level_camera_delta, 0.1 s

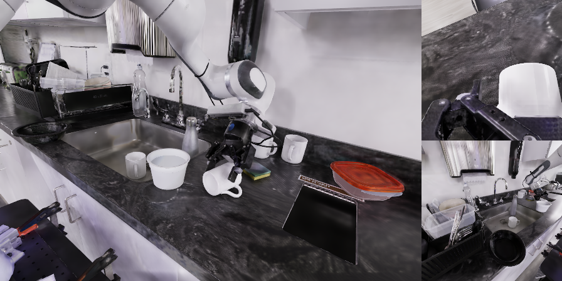R 42 298 467, -38 69 -61, -63 29 72, 89. Camera 490, 3 38 92, 100 -8 0

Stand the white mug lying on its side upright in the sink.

R500495513501500502501
